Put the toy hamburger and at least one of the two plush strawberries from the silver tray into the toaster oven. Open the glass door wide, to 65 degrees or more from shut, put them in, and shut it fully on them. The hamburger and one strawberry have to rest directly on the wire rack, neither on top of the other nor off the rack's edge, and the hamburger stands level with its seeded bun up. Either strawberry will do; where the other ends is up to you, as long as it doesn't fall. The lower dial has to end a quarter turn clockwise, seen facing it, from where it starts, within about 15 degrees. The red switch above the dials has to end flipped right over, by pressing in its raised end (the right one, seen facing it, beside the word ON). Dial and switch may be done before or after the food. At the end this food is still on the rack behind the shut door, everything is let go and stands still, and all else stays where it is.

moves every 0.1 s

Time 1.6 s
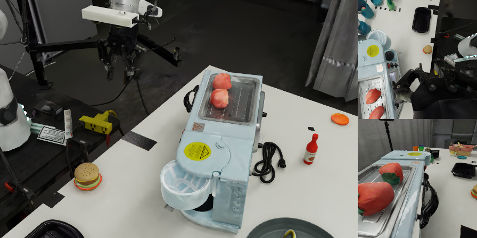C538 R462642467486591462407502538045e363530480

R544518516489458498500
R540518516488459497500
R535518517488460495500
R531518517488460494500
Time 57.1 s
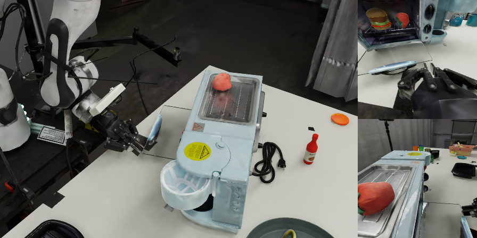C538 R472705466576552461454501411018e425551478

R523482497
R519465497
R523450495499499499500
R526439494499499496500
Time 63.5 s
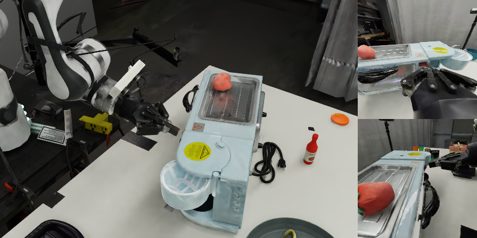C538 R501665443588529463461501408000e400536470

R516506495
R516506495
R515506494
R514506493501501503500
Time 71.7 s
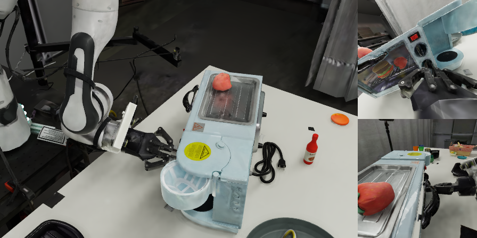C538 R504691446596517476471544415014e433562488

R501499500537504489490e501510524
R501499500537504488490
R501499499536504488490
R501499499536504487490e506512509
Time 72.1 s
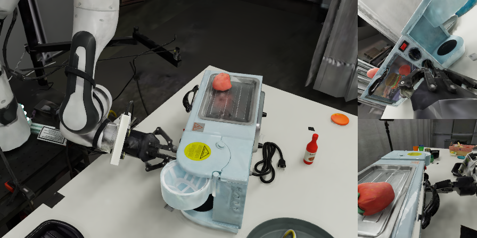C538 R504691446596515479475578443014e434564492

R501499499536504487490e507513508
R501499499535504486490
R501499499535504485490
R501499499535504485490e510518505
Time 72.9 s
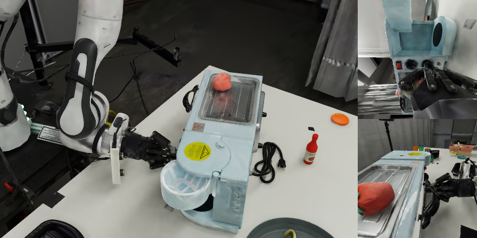C538 R504691447598507480493600502014e437569494

R501501499502501497490
hold
hold
hold
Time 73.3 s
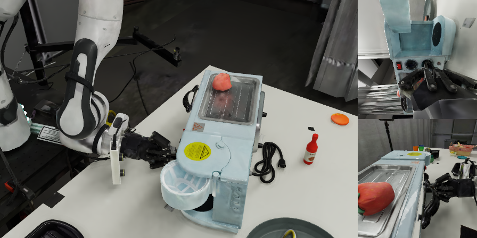C538 R504691447598507480494600504014e437569494

hold
hold
R501501499499501499520
R501501499499501499520
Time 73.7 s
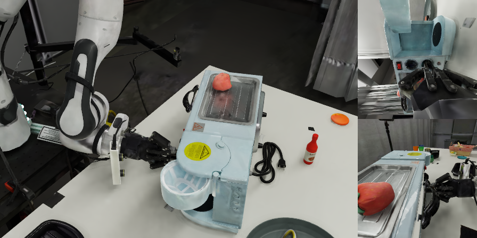C538 R504691447598507480494600504018e437570494

R501501499499501499520
R501500499499501499512
R501498499
R500497499
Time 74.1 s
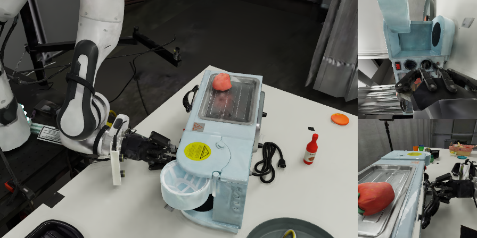C538 R505691447598507479494600504034e437570494

R500497499
R500497499
R500497499
R500498499
R500498499
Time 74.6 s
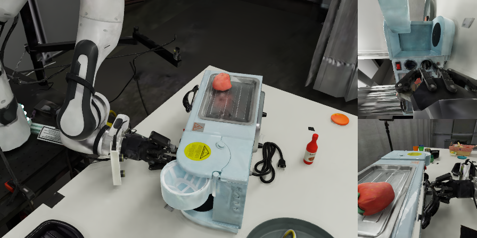C538 R505691446598506479494600503034e437570494

R500498499
R491498502
R482498504
R472494507e493500522
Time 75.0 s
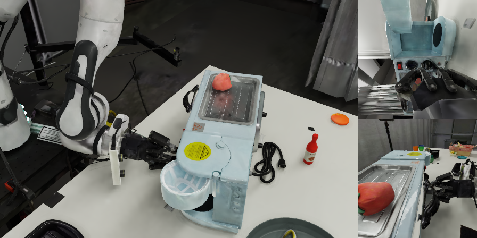C538 R504690446598505478496600503034e437571495

R464491509e488497529
R458480513
R456470515
R466473510e473474520
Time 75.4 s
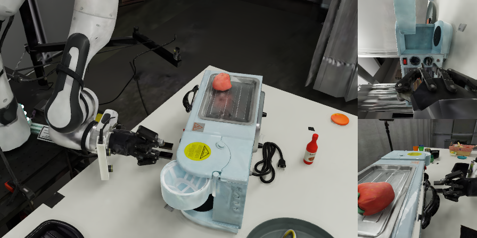C538 R495687449598504479496600501034e434569502

R475477506e478476511
R484484504
R489491503
R490495501
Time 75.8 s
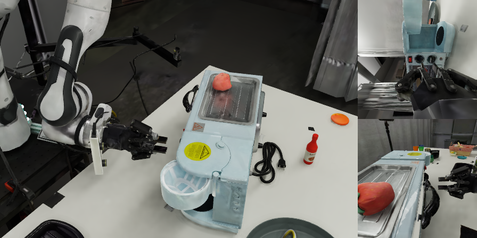C538 R492683450598504479496600501034e431566504

R491496500
R492497501
R495498502
R498500502
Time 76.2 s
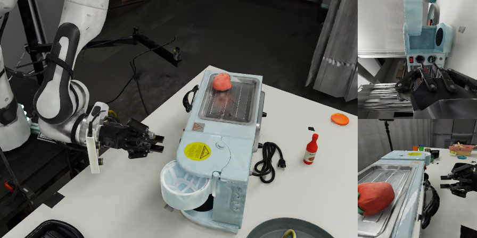C538 R490682449598505479496600502034e429564504

hold
hold
R501502500
R501502500
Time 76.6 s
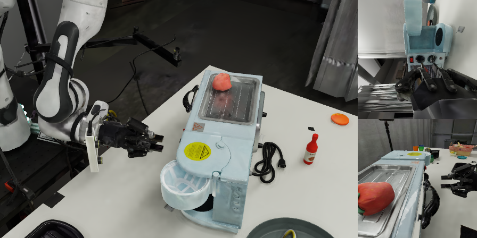C538 R490681450598505478495600503034e429563504

R501502500
R501502500
hold
hold
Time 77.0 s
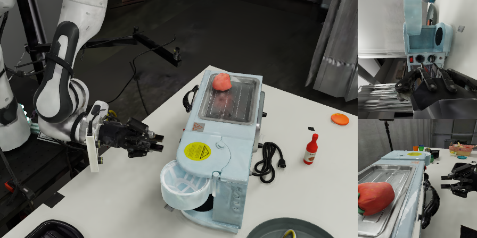C538 R490682450598506479495600503034e429563504

hold
hold
hold
hold
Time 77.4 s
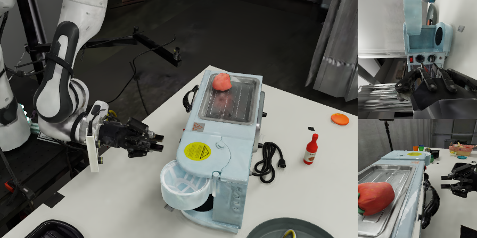C538 R490682450598506479495600503034e429563504

hold
hold
hold
hold
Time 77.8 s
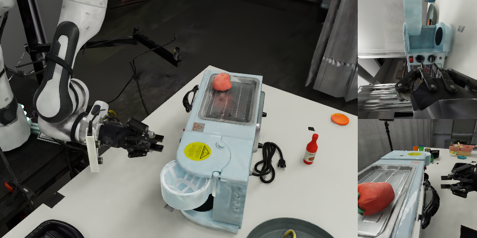C538 R490682450598506479495600503034e429563504

done
